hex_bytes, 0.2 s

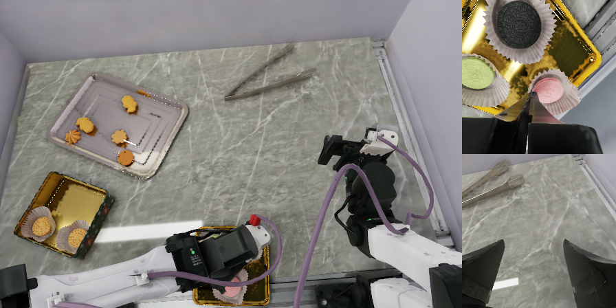R 264 672 317, 9 18 98, 99 8 -11, 83. L -23 747 28, 34 94 5, 62 -19 -76, 4. Camera 790, -2 92 39, 100 2 0

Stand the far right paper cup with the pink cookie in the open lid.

8008008008008008000007F57F88288117E0801FAA
